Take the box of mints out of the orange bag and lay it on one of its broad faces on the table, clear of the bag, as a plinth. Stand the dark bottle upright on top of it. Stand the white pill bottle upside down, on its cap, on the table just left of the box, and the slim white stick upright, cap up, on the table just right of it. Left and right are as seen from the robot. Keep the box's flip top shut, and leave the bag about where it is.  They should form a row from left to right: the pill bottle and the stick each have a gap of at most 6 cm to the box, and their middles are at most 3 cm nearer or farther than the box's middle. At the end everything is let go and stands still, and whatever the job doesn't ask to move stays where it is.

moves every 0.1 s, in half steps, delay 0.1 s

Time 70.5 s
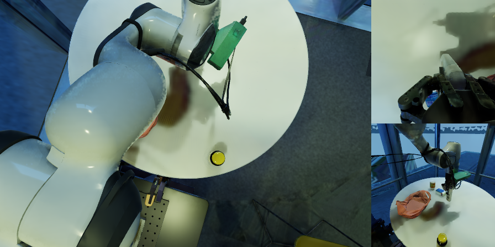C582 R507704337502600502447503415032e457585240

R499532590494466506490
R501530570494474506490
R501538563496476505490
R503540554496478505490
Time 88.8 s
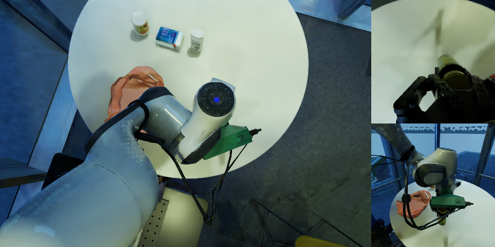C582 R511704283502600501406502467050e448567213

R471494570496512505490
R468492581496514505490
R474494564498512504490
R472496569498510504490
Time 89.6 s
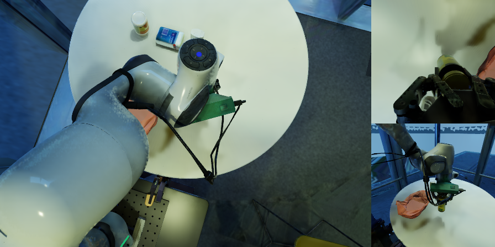C582 R503702305501600502403502477050e449570221

R473496573498512504490
R469494583497514502490
R475496565495510503490
R472496569495510503490
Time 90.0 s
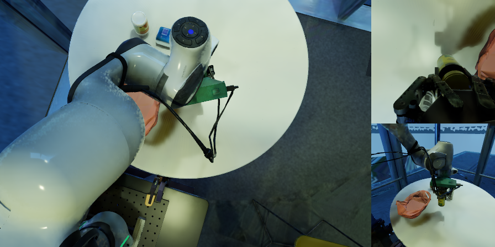C582 R500701314501600502402502482050e449572226

R473496573495512503490
R472494583497514502490
R477496566497510502490
R474496568497510502490
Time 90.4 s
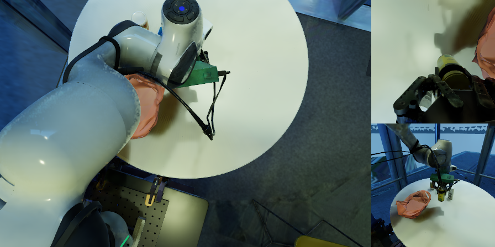C582 R496700325501600502401502487050e449575231

R474498572495510503490
R469496583495512503490
R476496567495510503490
R474498572497510502490
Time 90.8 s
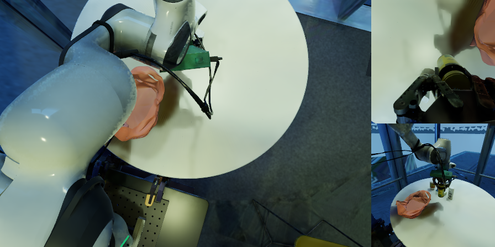C582 R491700336501600502400501492050e449579236

R474500575497512502490
R471498586497512502490
R477500569495510503490
R476504571495510503490
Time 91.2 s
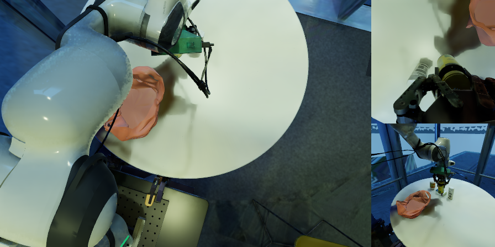C582 R487699347501600502400501497050e449585243

R478508568495510503490
R478508568497510502490
R480508562497508502490
R483510553497508502490
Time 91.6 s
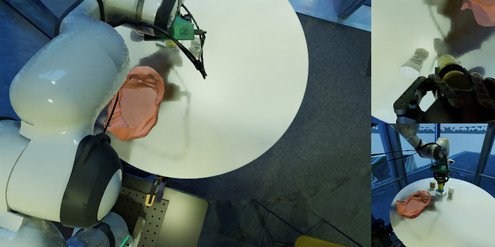C582 R484700355501600502400501501050e448589248

R487512543497506502490
R491512534497506502490
R494510528495506503490
R493508523495504503490
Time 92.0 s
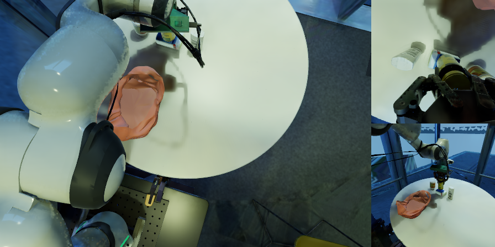C582 R482702361501600502400501504050e448594252

R494506520497504502490
R493508516
R493512511
R495508508
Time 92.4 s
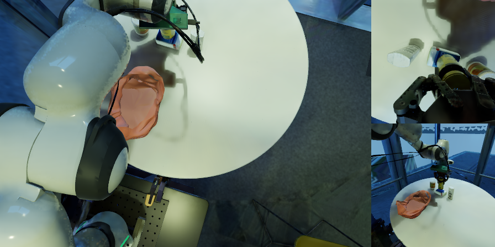C582 R482704363501600502400501505050e448597254

R496504505
R498500504
hold
hold
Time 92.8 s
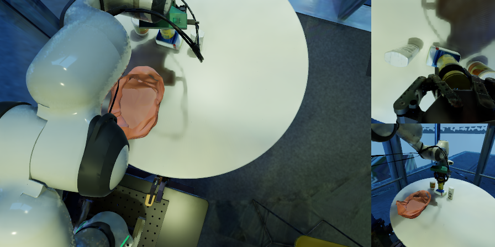C582 R482705364501600502400501505050e448598255

hold
hold
hold
hold
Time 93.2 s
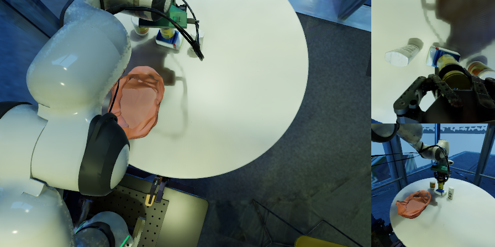C582 R481704364501600500400501505050e449598255

hold
hold
hold
hold
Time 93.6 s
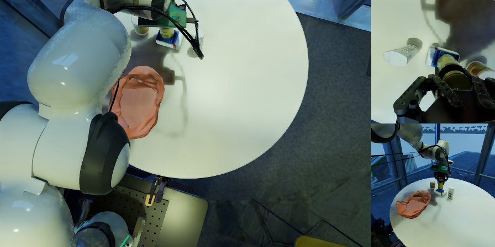C582 R481704364501600500400501505050e449599255

hold
hold
R499504498
R499506498
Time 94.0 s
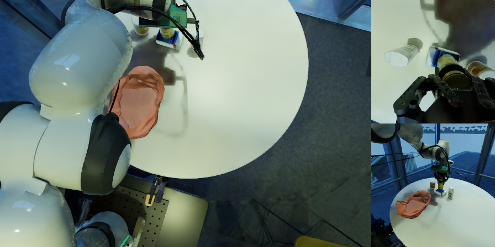C582 R481705364500600500400500506050e449599255

R499514498
R502520499
R502520499
R503520501
R502520503
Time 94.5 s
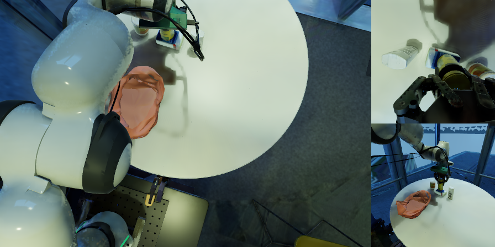C582 R481707363500600499400500506050e449600255

R501518506
R501518506
R503516508
R504512510
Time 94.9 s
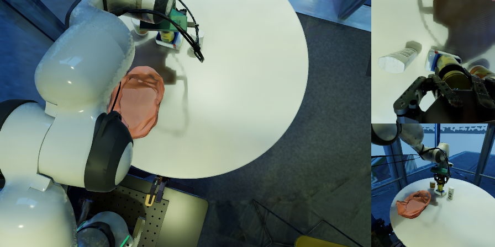C582 R481709363500600498400500506050e449600256

R504510510
R504510510
R504510510
R504510510
R504510510
R503510508
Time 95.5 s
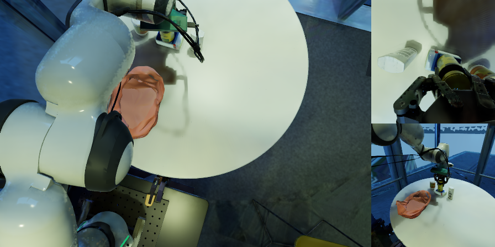C582 R481709363500600499400500506050e449601256

R502510503
R500510500
R499510498
R499510498
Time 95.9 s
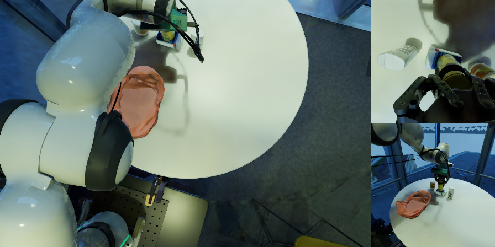C582 R482709364500600500400500506050e449601256

R498510497
R500510496498500501529
R500510496498500501529
R500510496498500501529
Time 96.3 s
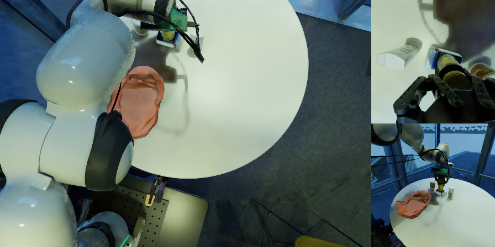C582 R482711364500600500400500506063e450601256

R498504497500500500520
R499492498500500500510
R498488497
R498488497
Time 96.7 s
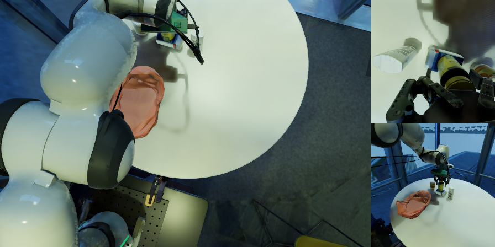C582 R482712364500600501400500506079e450602257

R498488497
R498488497
R498488497
R497490495
R499494494
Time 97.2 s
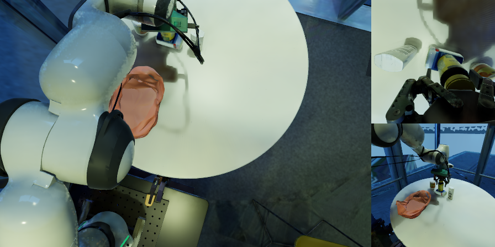C582 R482711365501600501400501506078e450601257

R497498492
R497492492
R497484492
R497460495
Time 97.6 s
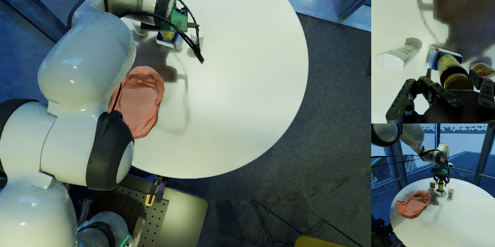C582 R482709364500600500400500506078e449600256

R498438497
R498408497
R499386498
R500382500
